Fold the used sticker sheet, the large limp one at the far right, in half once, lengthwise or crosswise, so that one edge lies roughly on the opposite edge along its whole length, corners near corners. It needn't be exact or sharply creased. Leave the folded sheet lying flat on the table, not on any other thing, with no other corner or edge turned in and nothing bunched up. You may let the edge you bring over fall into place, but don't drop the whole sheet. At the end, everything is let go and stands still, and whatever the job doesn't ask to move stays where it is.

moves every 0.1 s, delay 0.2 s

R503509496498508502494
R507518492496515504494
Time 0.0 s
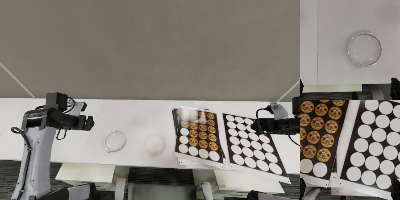C547 R635633331499587549600502498094 L415632337503588548600501494094

R511529486496521506491
R514530482498523505494
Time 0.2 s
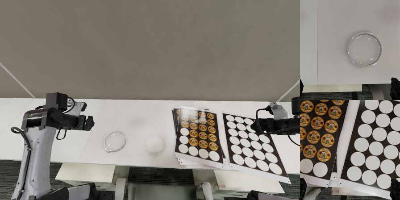C547 R636637330499589545600504494089 L415632337503588548600501494094

R515523483501521503500
R516522485502521503493
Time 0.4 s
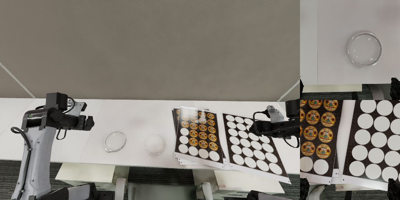C547 R637644327500591540599507484083 L415632337503588548600501494094

R517525486502521503493
R516526486501519503500
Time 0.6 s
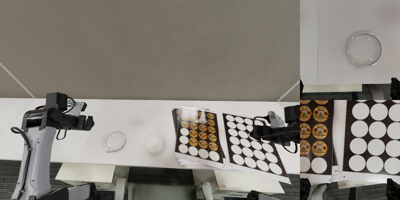C547 R639648324503592540596508475080 L415632337503588548600501494094

R516526486500520503494
R516526487501521503494
